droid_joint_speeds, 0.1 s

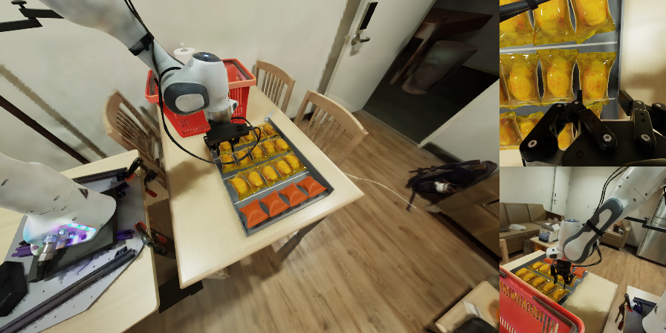R joints 15 18 -12 -136 9 153 -85, 504 19 100, 0 0 -100, -99 14 0, 59. Camera 385 -421 575, 29 53 -80, 88 -48 -1

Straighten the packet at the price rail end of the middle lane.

[-0.12, 0.19, 0.13, 0.04, 0.02, 0.17, -0.04, 0.33]
